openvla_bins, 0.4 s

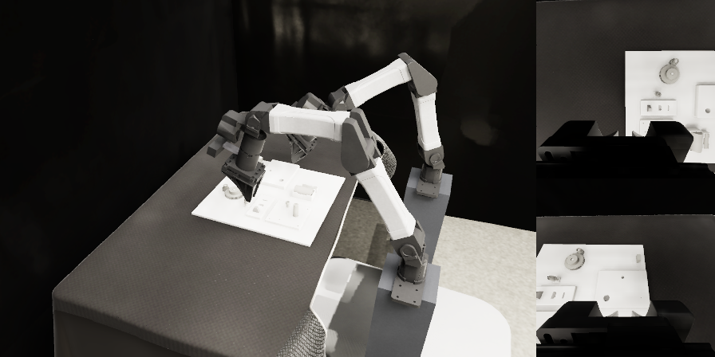R 96 -68 1478, -62 48 62, 39 -50 77, 25. L -46 48 1221, -28 73 62, 40 -50 77, 26. Camera 819, 0 -85 -53

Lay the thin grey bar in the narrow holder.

103 113 156 148 101 169 89 128 128 128 128 128 128 92
